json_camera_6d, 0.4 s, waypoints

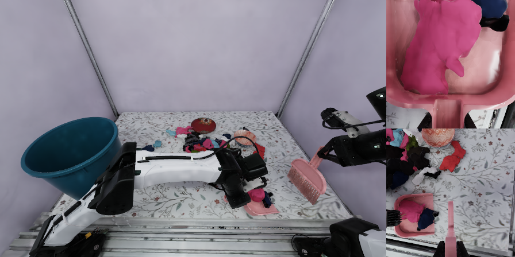R 369 71 395, -10 32 94, 99 -9 14, 7. L 162 255 522, 33 67 66, 23 62 -75, 25. Camera 579, -1 -77 -64
{"right": {"position": [0.369, 0.071, 0.395], "rotation": [-0.135, -0.941, 0.310, 0.985, -0.095, 0.142], "gripper": 0.007}, "left": {"position": [0.162, 0.255, 0.522], "rotation": [0.918, -0.395, -0.048, 0.229, 0.624, -0.748], "gripper": 0.025}}

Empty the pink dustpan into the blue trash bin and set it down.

{"right": {"position": [0.387, 0.068, 0.393], "rotation": [-0.163, -0.930, 0.329, 0.982, -0.122, 0.142], "gripper": 0.000}, "left": {"position": [0.162, 0.255, 0.522], "rotation": [0.918, -0.395, -0.048, 0.229, 0.624, -0.747], "gripper": 0.000}}
